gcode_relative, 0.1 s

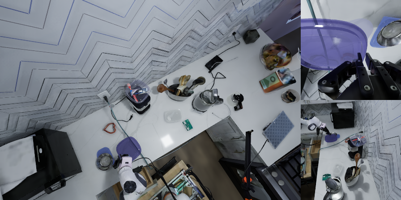R 506 109 163, 52 4 -85, 0 100 4, 15. Camera 426 -112 1348, 24 -18 -95, -60 -80 0

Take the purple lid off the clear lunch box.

G91 G1 X-3.4 Y7.9 Z-9.5 A0.0 B-0.1 C-0.5 S0.1
